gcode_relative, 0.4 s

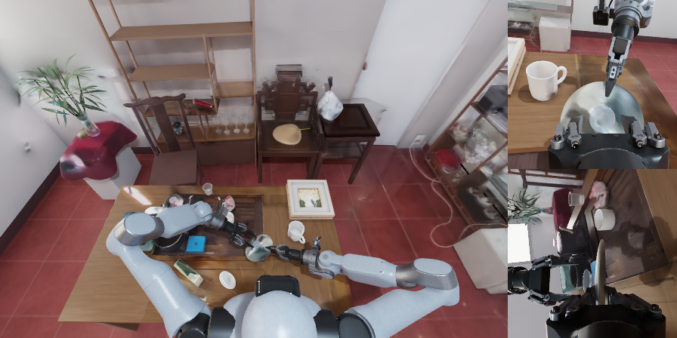R 366 -6 164, 35 86 -38, -18 -33 -93, 14. L 395 65 184, -21 -78 -58, -98 13 17, 57. Camera -55 37 1254, 65 2 -76, 1 -100 -2

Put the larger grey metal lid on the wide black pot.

T1 G91 G1 X7.6 Y16.7 Z19.7 A0.0 B-0.2 C0.0 S0.0
T2 G91 G1 X0.2 Y-0.1 Z0.3 A0.0 B0.0 C0.0 S57.8
